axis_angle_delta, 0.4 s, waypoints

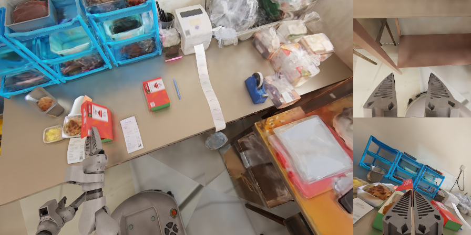R 664 -55 123, 100 -10 0, -9 -89 46, 5. L 454 213 -175, 52 -2 -85, -2 -100 2, 119. Base. Camera 384 -345 725, 35 -11 -93, -31 -95 0

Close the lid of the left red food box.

right position: -6.9 0.5 -1.0; rotation: -0.98 0.04 0.22 15.1; gripper: 0.0
left position: 0.0 0.0 0.0; rotation: 0.03 1.00 0.00 0.1
base: 0.0 0.0 0.0
